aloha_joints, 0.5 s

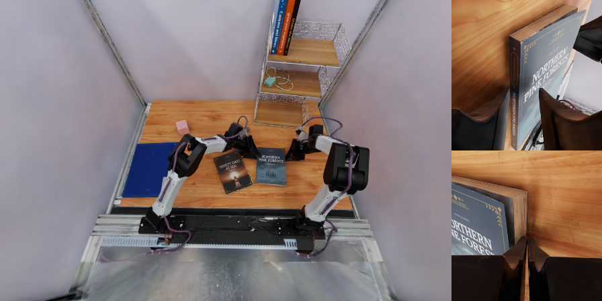R joints -12 106 61 -31 -29 2, 343 -298 17, 33 42 -85, -9 -88 -47, 0. L joints -38 138 93 0 39 -55, 356 -140 23, 5 -84 -53, -2 -54 84, 28. Camera -114 11 864, 51 2 -86, 2 -100 -1
[-0.662, 2.414, 1.631, 0.004, 0.685, -0.966, 0.33, -0.210, 1.843, 1.061, -0.539, -0.514, 0.041, 0.00]

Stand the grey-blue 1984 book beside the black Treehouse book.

[-0.657, 2.383, 1.584, 0.256, 0.831, -1.136, 0.33, -0.181, 1.829, 1.020, -0.518, -0.532, 0.075, 0.00]
